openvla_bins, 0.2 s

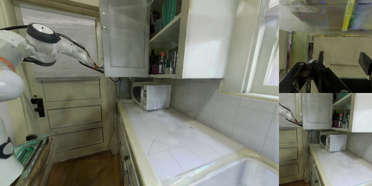R -38 -228 929, 89 36 27, -23 -16 96, 64. Camera 353, 1 -98 -19

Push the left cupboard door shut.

129 128 128 128 128 128 255
